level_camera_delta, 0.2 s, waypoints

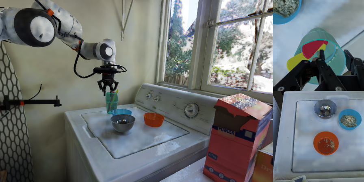R -178 192 905, 1 100 -1, -99 2 12, 36. Camera 326, 1 17 99, 100 -6 0

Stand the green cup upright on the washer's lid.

R500500502500500500499
